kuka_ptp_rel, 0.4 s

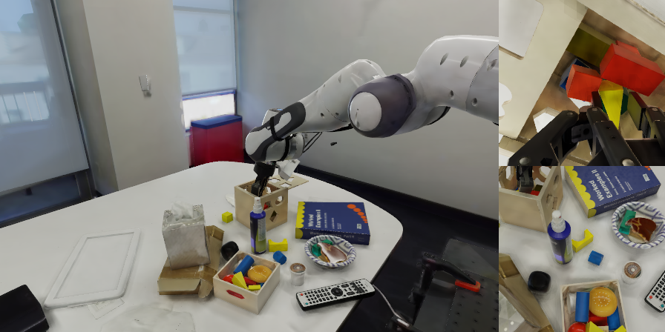R joints -19 78 -2 -50 12 141 -46, 786 -260 96, 26 2 -97, -30 95 -6, 33. Camera 155 523 610, 60 -71 -36, -77 -64 -3

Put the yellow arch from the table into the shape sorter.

PTP_REL {A1 -0.10, A2 -4.65, A3 0.43, A4 -6.80, A5 -0.03, A6 2.05, A7 -0.49}
GRIP(32.6)
